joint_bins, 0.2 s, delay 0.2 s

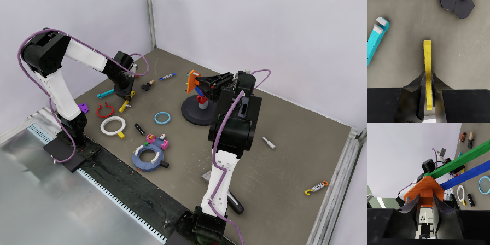R joints 18 109 60 50 -57 89, 380 -12 228, 25 97 0, 1 0 -100, 21. L joints 3 88 40 -14 -9 -16, 305 337 19, 46 18 -87, 36 -93 0, 10. Camera -230 -399 776, 54 42 -73, 60 -80 -1

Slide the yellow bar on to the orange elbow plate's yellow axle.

128 128 128 128 128 128 2 111 111 141 100 121 119 0
